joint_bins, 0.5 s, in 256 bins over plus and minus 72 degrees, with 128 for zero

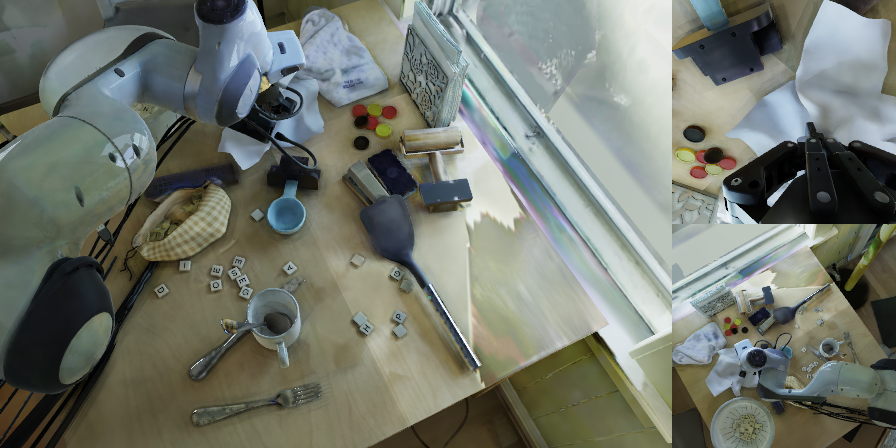R joints 16 68 3 -51 -3 134 5, 813 272 87, 25 11 -96, -27 96 4, 1. Camera 393 -240 897, 35 29 -89, 65 -76 1

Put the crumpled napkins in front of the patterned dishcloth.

128 129 128 129 128 129 128 1
